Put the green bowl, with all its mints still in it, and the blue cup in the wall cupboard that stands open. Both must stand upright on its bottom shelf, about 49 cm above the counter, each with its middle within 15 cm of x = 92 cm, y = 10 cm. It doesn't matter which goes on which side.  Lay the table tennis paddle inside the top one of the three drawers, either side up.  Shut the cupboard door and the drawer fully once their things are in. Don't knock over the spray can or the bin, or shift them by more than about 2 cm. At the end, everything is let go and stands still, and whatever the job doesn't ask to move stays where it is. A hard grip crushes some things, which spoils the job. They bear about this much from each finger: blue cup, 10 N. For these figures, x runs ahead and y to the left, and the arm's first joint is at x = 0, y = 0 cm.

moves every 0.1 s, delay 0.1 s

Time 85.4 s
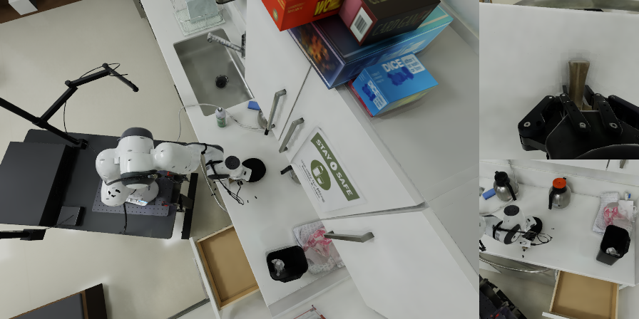C572 R489822323503600502455500589037e404676308

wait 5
R502487501
R503472500
R500461486500505501490
R495455472500510502490
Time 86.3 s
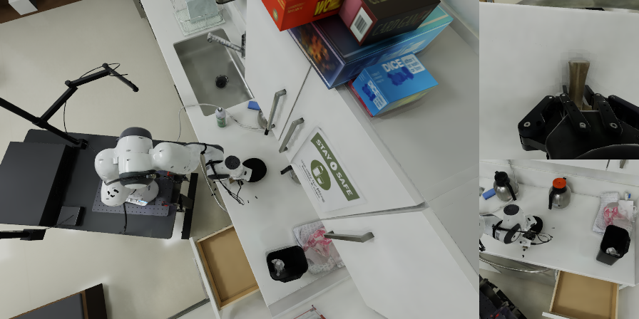C572 R491819322505600502455500589037e403675308

R490463460500516502490
R485475454501519502490
R481486455501520502490
R480493457501520503490
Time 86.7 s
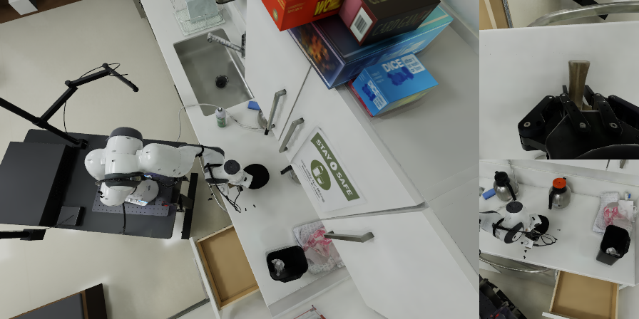C572 R491809311506600500467501594037e396670305

R481494458502520502490
R483494461502520502490
R484493459502520502490
R485492458502520501490
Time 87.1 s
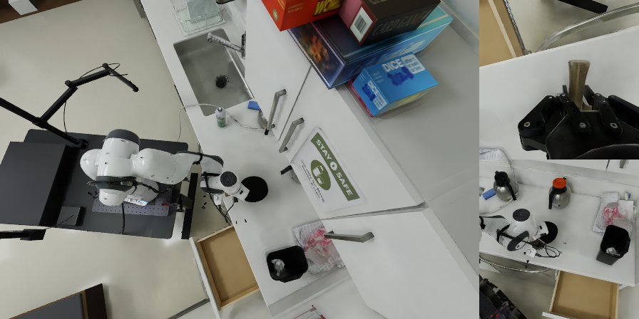C572 R486808296505600500485501599037e393668302

R485493460502520501490
R485494459502520501490
R485495459502521501490
R486496461502520501490
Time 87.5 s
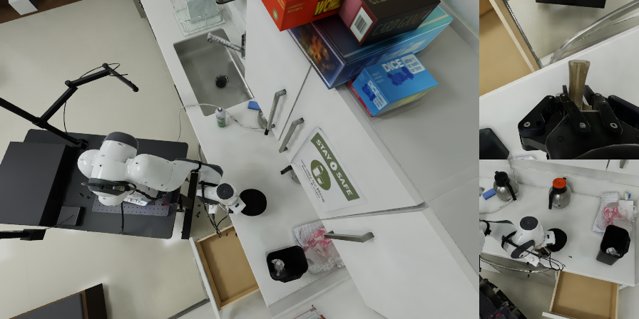C572 R483806282505600499504501600037e391667299

R486497460502520501490
R486499459502520501490
R487499460502520501490
R487501459502520501490
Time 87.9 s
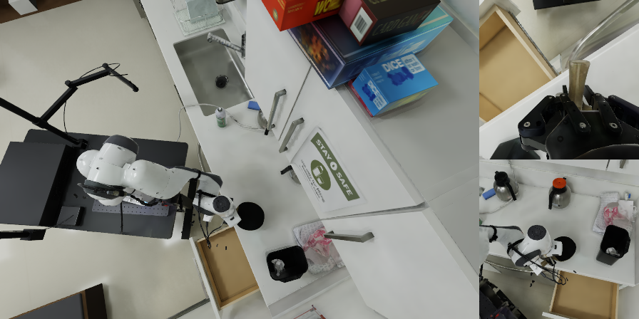C572 R479806269505600498522501597037e390667297

R488503459502520501490
R489505460502520501490
R489507459502520501490
R491510457502520501490
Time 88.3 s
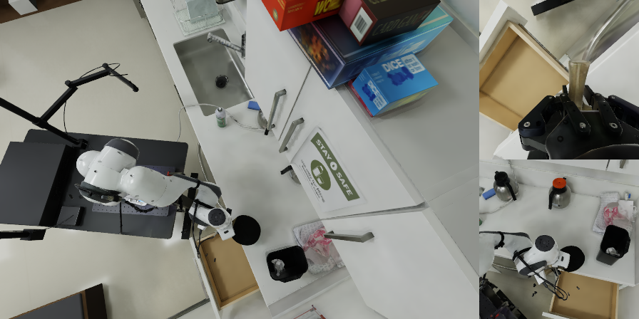C572 R475806255505600498540500592037e389667294

R493512456501520501490
R495514454501520501490
R497515453501520501490
R498516452501520500490
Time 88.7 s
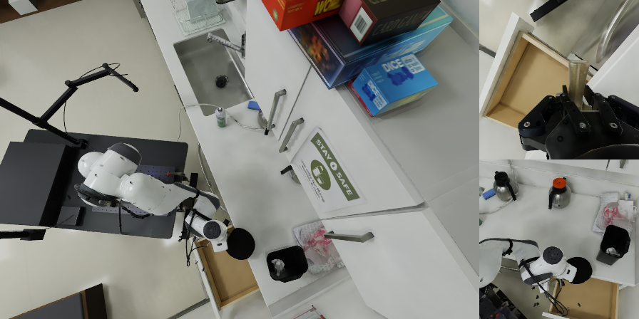C572 R470808243503600497556500583037e390668291

R499518451501520500490
R499519451501520500490
R499520451500520500490
R503517464500515500490
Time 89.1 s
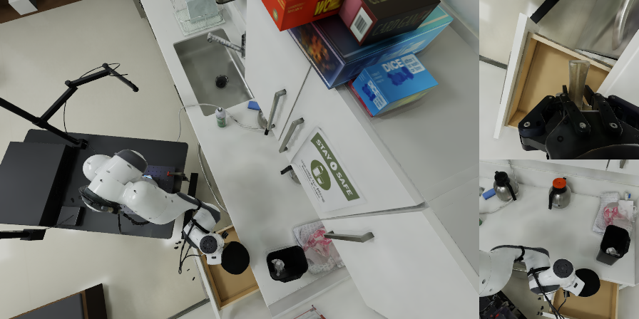C572 R466811229503600498571500571037e393671286

R504522466500514500490
R505527466500514500490
R504533462500516500490
R505529467500513500490e522525480
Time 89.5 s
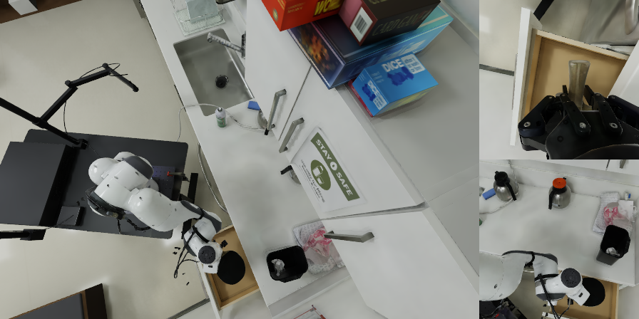C572 R464816220502600498580500560037e397674282

R507536472499511500490e524528479
R509542478499509499490
R511546482500509499490
R512552489500507499490
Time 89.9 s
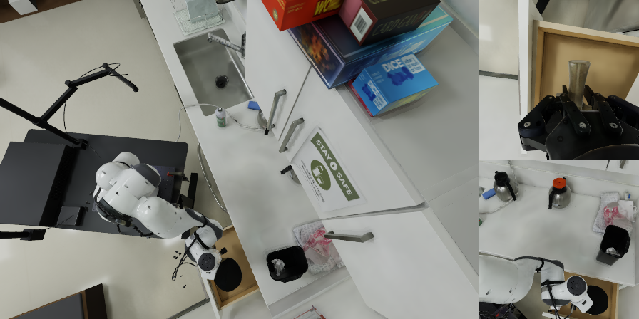C572 R462824213501600497586501552037e402680277

R514556494500505499490
R516555497500503499490
R516556500
R516555501
